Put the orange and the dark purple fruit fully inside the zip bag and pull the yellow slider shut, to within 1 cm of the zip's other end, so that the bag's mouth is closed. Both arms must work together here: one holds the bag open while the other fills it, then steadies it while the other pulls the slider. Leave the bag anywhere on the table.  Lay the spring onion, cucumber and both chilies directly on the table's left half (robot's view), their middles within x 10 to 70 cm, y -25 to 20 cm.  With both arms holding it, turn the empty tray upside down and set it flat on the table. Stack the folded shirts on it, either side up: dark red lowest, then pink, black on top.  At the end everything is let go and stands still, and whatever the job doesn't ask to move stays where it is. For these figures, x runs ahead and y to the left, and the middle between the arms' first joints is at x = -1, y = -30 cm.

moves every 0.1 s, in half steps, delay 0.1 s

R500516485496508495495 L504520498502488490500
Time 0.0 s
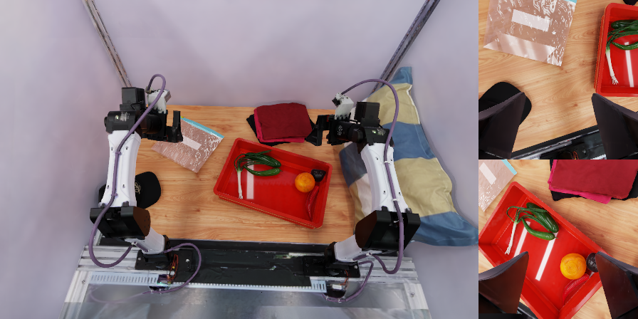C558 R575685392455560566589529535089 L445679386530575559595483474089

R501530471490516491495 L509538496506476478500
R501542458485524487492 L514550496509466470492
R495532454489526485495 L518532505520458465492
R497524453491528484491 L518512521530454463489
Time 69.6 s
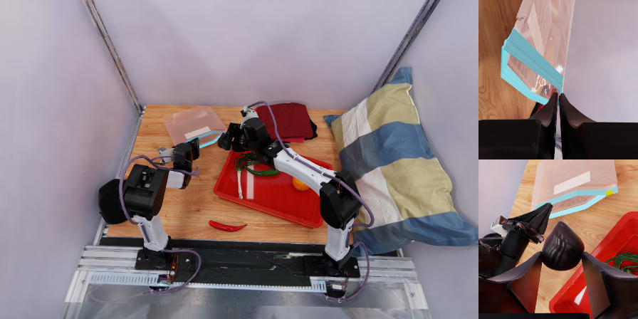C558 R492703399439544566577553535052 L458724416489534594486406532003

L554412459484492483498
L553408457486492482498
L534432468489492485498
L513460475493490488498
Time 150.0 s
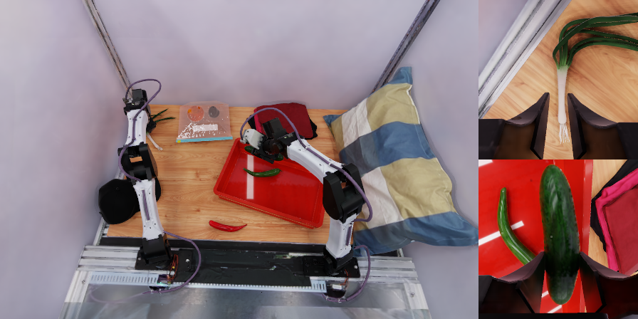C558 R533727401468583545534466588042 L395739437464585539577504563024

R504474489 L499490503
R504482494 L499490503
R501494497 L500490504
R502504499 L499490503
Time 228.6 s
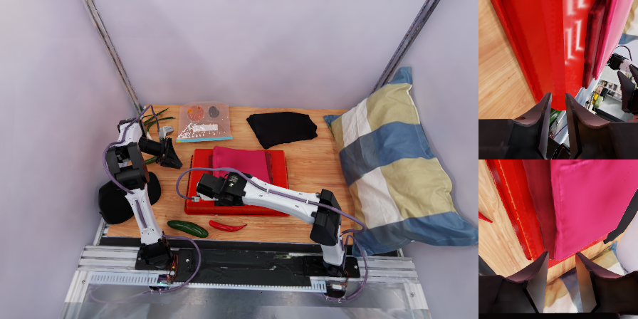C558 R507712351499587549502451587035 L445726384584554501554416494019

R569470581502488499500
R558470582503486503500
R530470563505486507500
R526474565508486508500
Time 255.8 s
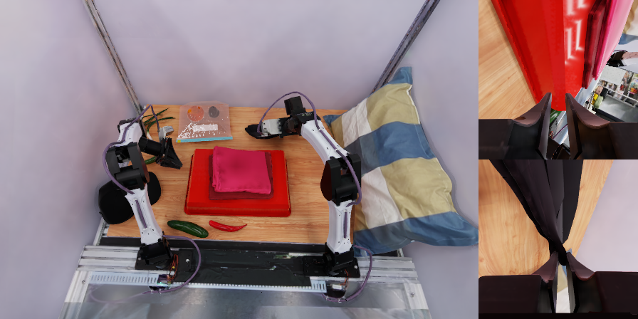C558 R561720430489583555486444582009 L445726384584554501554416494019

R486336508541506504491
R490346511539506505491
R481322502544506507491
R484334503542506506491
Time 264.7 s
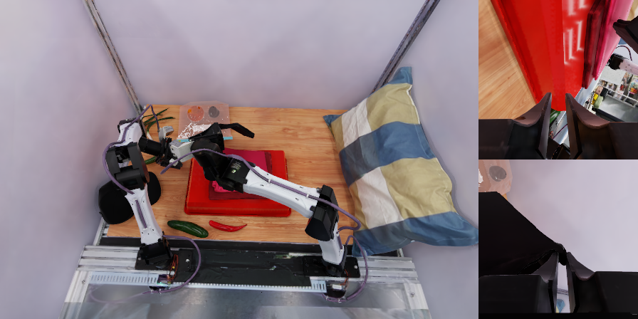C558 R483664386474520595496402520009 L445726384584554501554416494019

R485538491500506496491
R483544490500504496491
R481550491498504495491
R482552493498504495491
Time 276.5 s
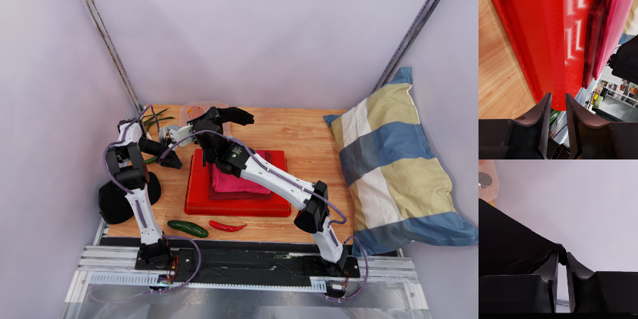C558 R481657397471519594494402518009 L445726384584554501554416494019

hold
hold
hold
hold
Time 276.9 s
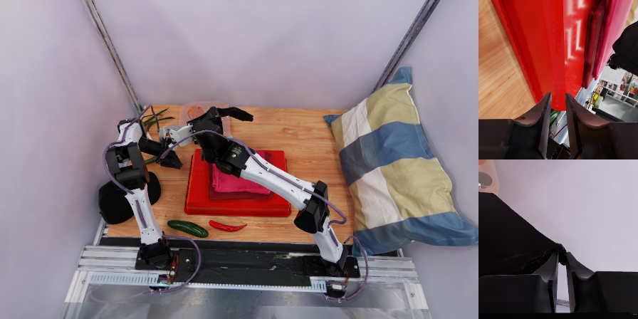C558 R481657397471519594494402518009 L445726384584554501554416494019

hold
hold
hold
hold
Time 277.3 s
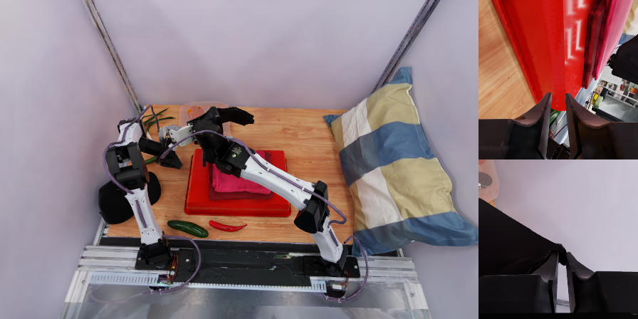C558 R481657397471519594494402518009 L445726384584554501554416494019

hold
hold
hold
hold
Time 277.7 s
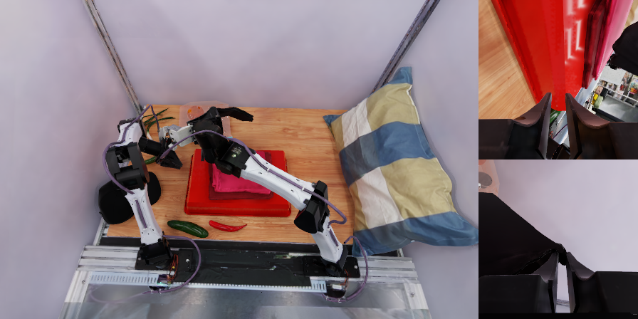C558 R481657397471519594494402518009 L445726384584554501554416494019

hold
hold
hold
hold
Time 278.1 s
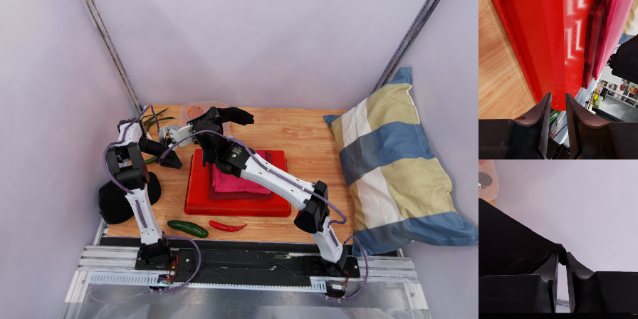C558 R481657397471519594494402518009 L445726384584554501554416494019

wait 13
R492518521
R484536542
R475552561
R469564575
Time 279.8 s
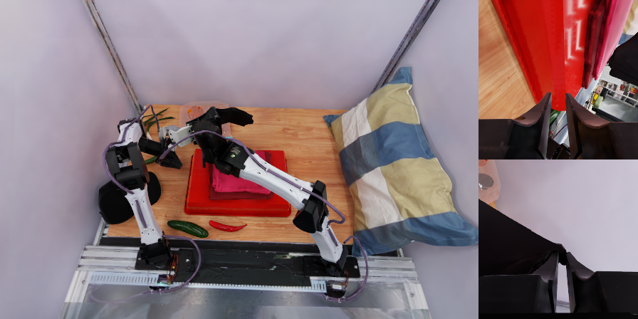C558 R479660398470519593494402518009 L445726384584554501554416494019

R496564561503504501491
R521554539504508505491
R552528499507512506491
R574508474507518506491
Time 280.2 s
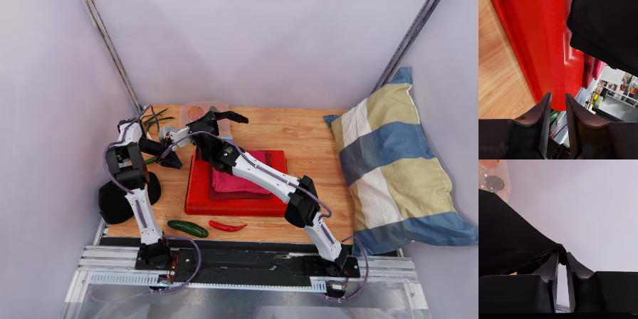C558 R478674406473522594492402520009 L445726384584554501554416494019

R568486466505516507491
R570464456510520513491
R576460449512522517491
R574474450508522514491
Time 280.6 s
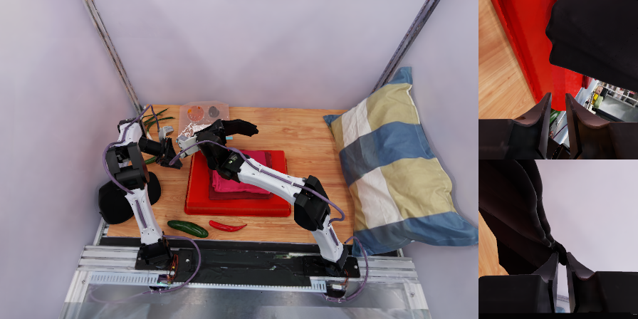C558 R485679402478523595490403521009 L445726384584554501554416494019

R576486445506524513491
R575496441505528511491
R572508440504526509491
R569516434499526507491
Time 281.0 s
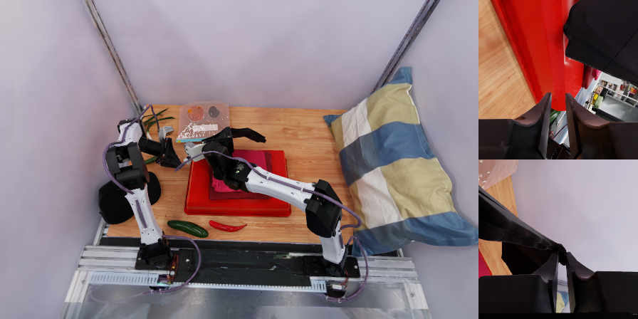C558 R493680393485522596493403521009 L445726384584554501554416494019

R569522433497526508491
R567522440494526507491
R569534433487526501491
R568544431481524497491
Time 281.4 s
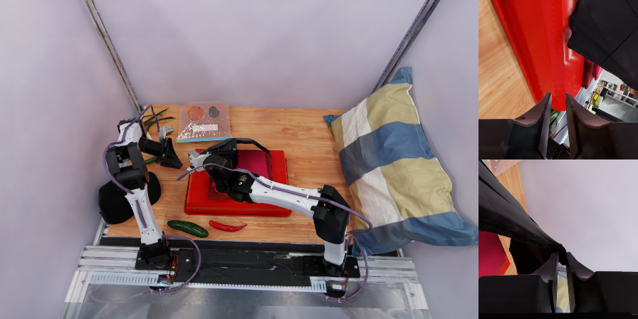C558 R498684384490524597499403523009 L445726384584554501554416494019

R566550432481522495491
R564562428473520492491
R562570427466518491491
R559560441469516490491
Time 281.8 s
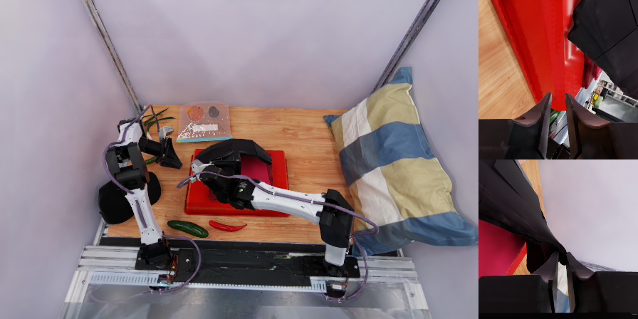C558 R501691375494534594503406534009 L445726384584554501554416494019

R553560442463514490491
R542560442457510493491
R534546452464508494491
R530562450458506490491
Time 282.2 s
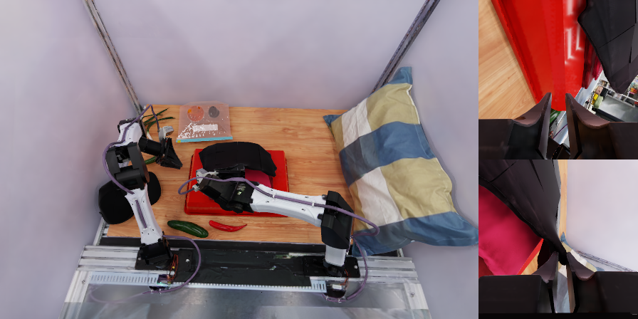C558 R505699367497549587504413549009 L445726384584554501554416494019

R528576449453504488491
R526566460461504486491
R524570461461504486491
R525568463463504486491
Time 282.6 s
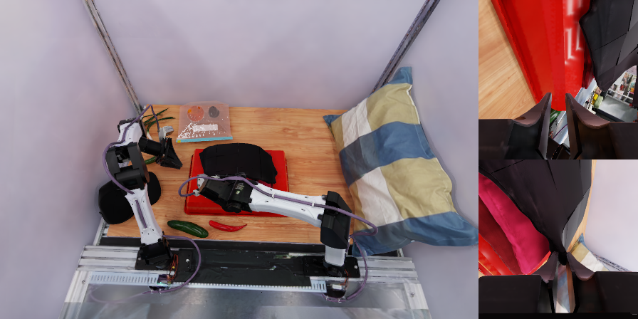C558 R506705361496563577505423563009 L445726384584554501554416494019

R523564464463504486491
R525552472470504487491
R524546476472504486491
R526542480475504487491
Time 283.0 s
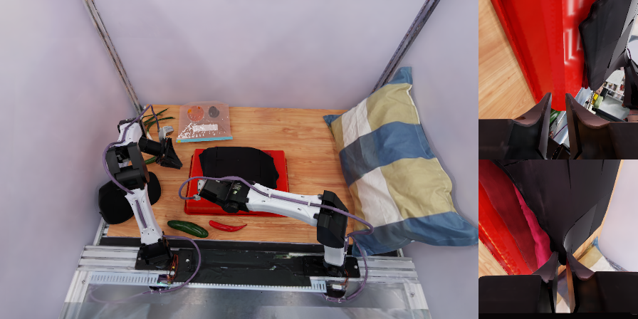C558 R505712357496573568504432574009 L445726384584554501554416494019

R526540484476504486491
R526540484479504487491
R528538485479504487491
R529538487479506487491
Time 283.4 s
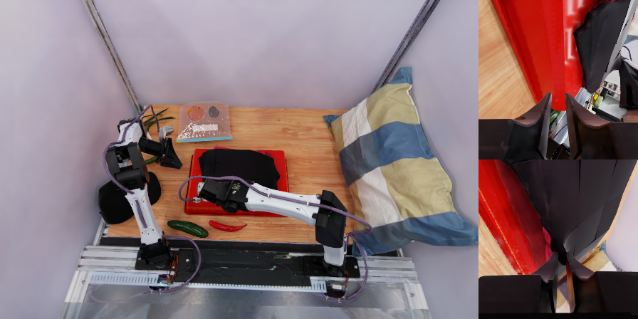C558 R505715354495579562503438579009 L445726384584554501554416494019

R531540486478506486491
R530536489482506484491
R530532489486506484491
R531526491489506485491
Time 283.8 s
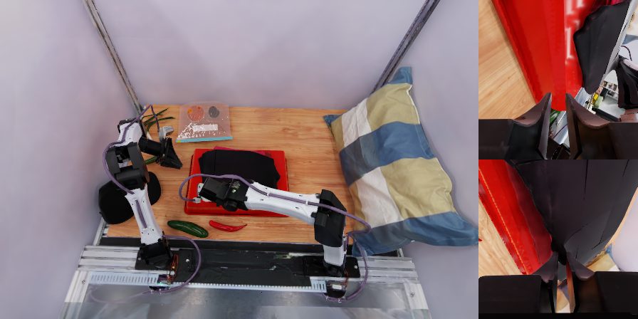C558 R504717353494582557503443582009 L445726384584554501554416494019

R532524493491506484491
R533522494491506484491
R533522494491506484491
R531520495492506486491
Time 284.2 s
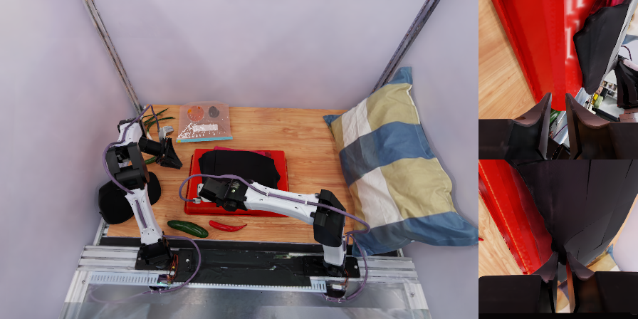C558 R505718353495582556503444583009 L445726384584554501554416494019

R527514497494506487491
R522506499496504491491
R513502499
hold
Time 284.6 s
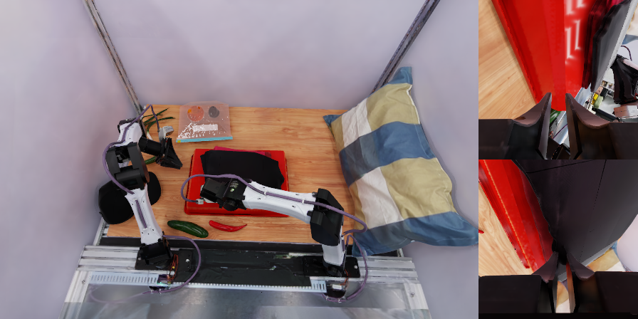C558 R508721352501585553502447585009 L445726384584554501554416494019

R496496502
R495496502
R495496502
R495498502
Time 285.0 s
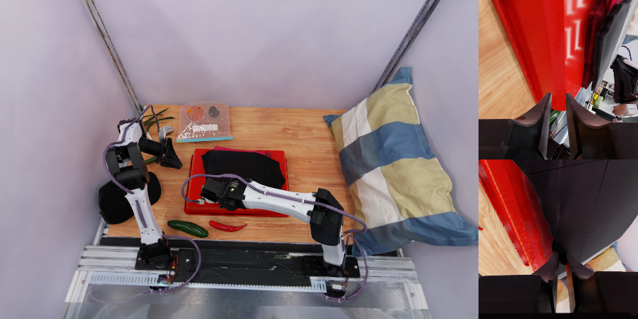C558 R509721352502585553502447585009 L445726384584554501554416494019

R495498502
R495498502
R495498502
R495498502
R495498502
R495498502502500504527
R495498502502500504527
R495498502502500504524
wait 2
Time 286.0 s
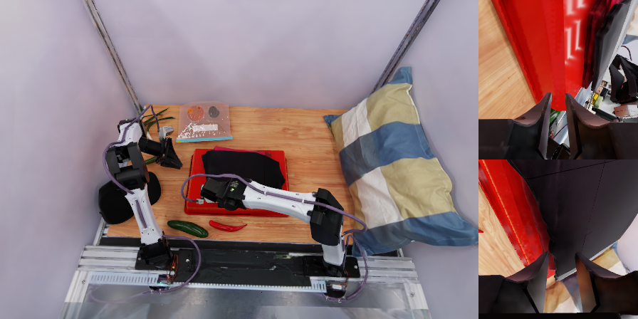C558 R508720352501585553502447585035 L445726384584554501554416494019

hold
hold
R504484485
R502470471
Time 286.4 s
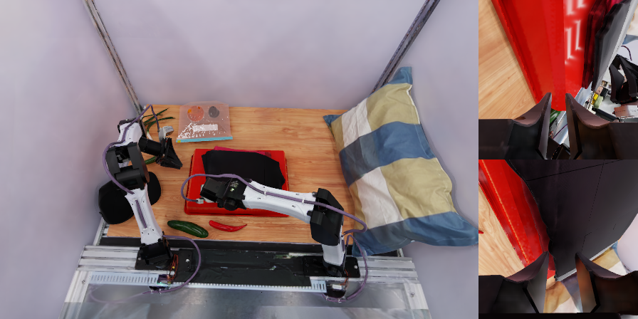C558 R508720352501585553503447584035 L445726384584554501554416494019

R504448465
R506428460
R511408471
R520394485
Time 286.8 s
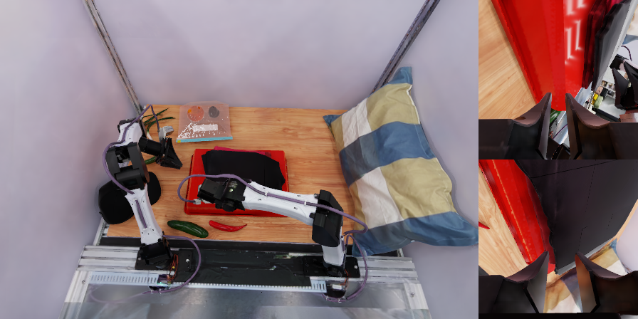C558 R506715350499585553503447585035 L445726384584554501554416494019

R525420493501502493500
R527456492500502489500
R533496490497502484500
R528506490496500486500
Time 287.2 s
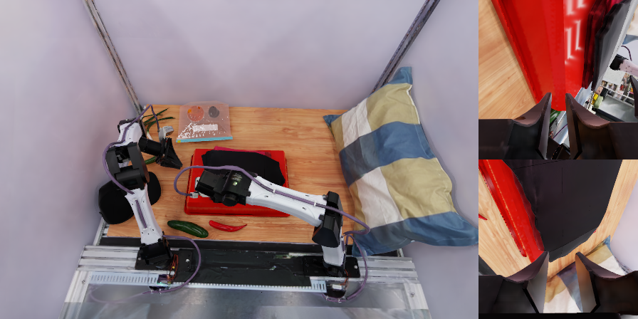C558 R506702349497584555505446584035 L445726384584554501554416494019

R519504494498500490500
R515504495499502492500
R514504496499502492500
R509502496
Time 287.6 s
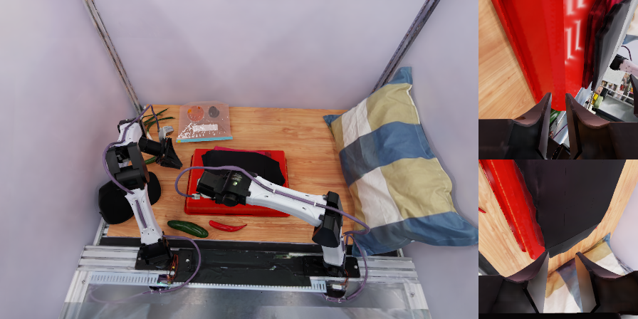C558 R508702349500584554503446584035 L445726384584554501554416494019

R505502498
hold
hold
R496502500
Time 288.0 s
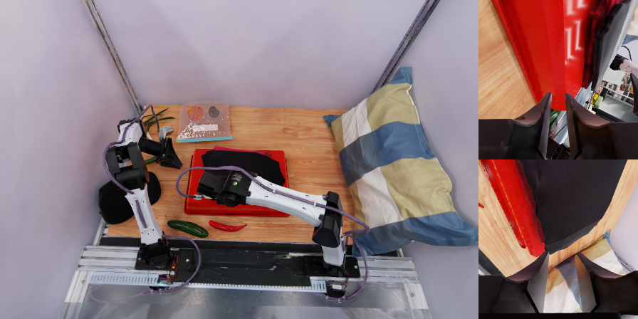C558 R509702348502584554503446584035 L445726384584554501554416494019

R496502500
R496502500
R496502500
hold
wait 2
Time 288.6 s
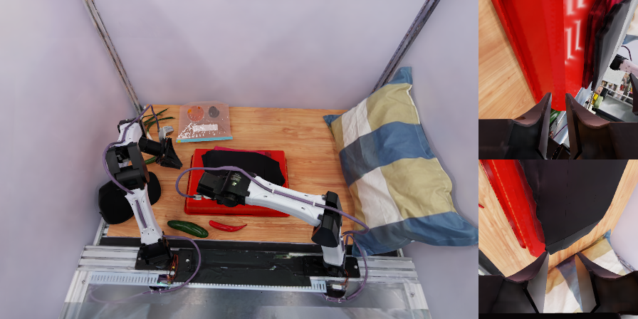C558 R509703348502584553503447584035 L445726384584554501554416494019

hold
hold
hold
hold
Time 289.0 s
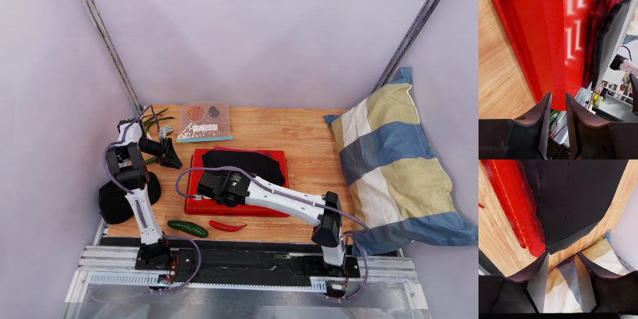C558 R509703348502584553502446584035 L445726384584554501554416494019

hold
hold
hold
hold
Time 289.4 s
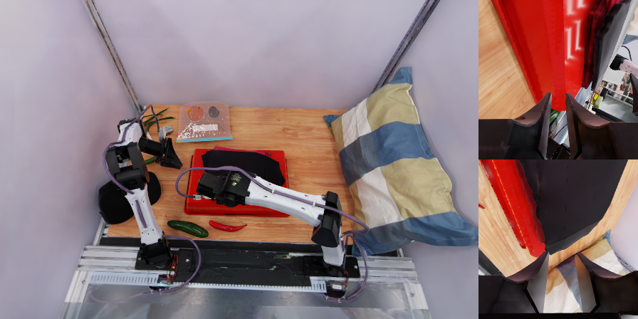C558 R509703348502584554503446584035 L445726384584554501554416494019

hold
hold
hold
hold
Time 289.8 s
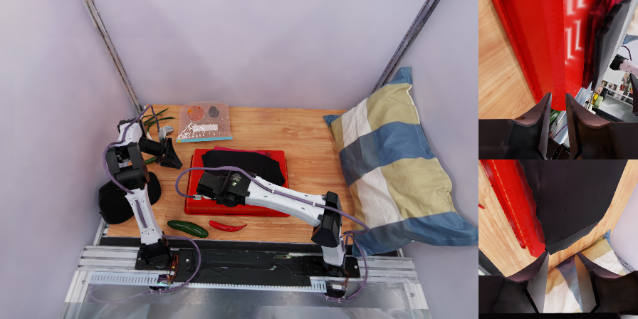C558 R509703348502584554503446584035 L445726384584554501554416494019

done
